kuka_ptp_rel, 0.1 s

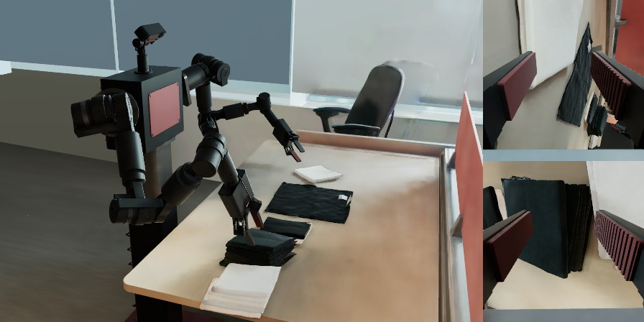R joints -73 62 145 -95 58 130 12, 525 -427 164, 16 43 -89, -11 -89 -45, 59. L joints 94 91 -145 -96 -79 78 -18, 424 544 71, 68 -60 -42, 31 -28 91, 53. Camera 936 -1677 868, -32 88 -34, 94 34 0

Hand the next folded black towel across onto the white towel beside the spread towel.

R: PTP_REL {A1 -0.56, A2 1.04, A3 0.39, A4 -0.68, A5 0.29, A6 -0.11, A7 0.07}
R: GRIP(41.5)
L: GRIP(54.6)
